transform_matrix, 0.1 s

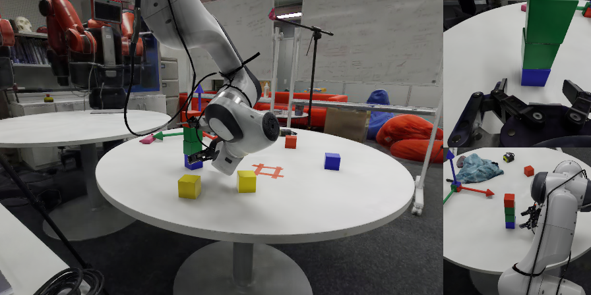R 628 -36 47, 22 85 -47, 97 -25 1, 89. Camera 25 -567 324, 77 57 -28, 59 -81 1
matrix: 0.112 0.968 0.224 0.628 0.457 -0.251 0.853 -0.036 0.882 0.007 -0.470 0.047; gripper: 0.089

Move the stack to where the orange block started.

matrix: 0.122 0.966 0.227 0.631 0.437 -0.257 0.862 -0.039 0.891 -0.006 -0.454 0.045
